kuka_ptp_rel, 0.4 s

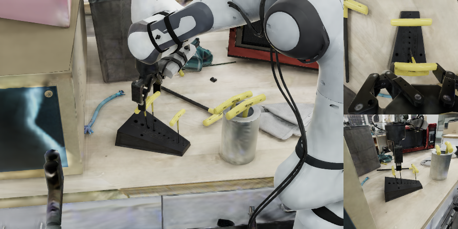R joints 14 6 23 -122 -3 129 -18, 457 333 136, 2 1 -100, -81 58 -1, 78. Camera -706 421 996, 78 -10 -61, -13 -99 0

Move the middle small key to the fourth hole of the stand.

PTP_REL {A1 0.04, A2 0.42, A3 -0.01, A4 -0.39, A5 -0.26, A6 0.78, A7 0.20}
GRIP(38.5)
